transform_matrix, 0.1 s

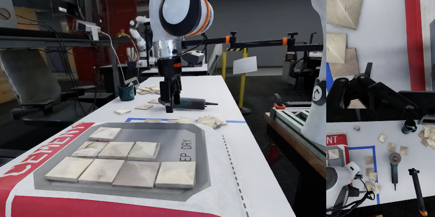R 411 -100 112, -6 1 -100, 12 99 0, 89. Camera 307 488 310, 22 -92 -31, -97 -22 -6
matrix: -0.991 0.117 -0.062 0.411 0.116 0.993 0.005 -0.100 0.062 -0.002 -0.998 0.112; gripper: 0.089

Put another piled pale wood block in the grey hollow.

matrix: -0.990 0.141 -0.015 0.389 0.141 0.990 -0.001 -0.185 0.015 -0.003 -1.000 0.105
